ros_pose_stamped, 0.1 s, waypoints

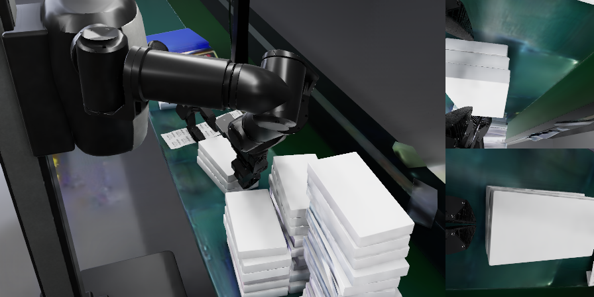R 358 -10 47, 19 47 -86, 94 18 30, 0. L 318 208 66, 36 -77 -54, 19 -50 84, 90. Camera -41 -1039 926, 25 79 -57, 95 -30 0
right_pose: {position: {x: 0.3577, y: -0.0105, z: 0.0472}, orientation: {x: -0.587, y: -0.766, z: -0.253, w: 0.073}}
right_gripper: {position: 0.0000}
left_pose: {position: {x: 0.3176, y: 0.2079, z: 0.0658}, orientation: {x: 0.859, y: 0.172, z: 0.114, w: 0.468}}
left_gripper: {position: 0.0903}

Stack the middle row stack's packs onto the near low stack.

right_pose: {position: {x: 0.3587, y: -0.0079, z: 0.0362}, orientation: {x: -0.586, y: -0.766, z: -0.254, w: 0.070}}
left_pose: {position: {x: 0.3201, y: 0.2039, z: 0.0547}, orientation: {x: 0.858, y: 0.173, z: 0.116, w: 0.469}}
left_gripper: {position: 0.0849}
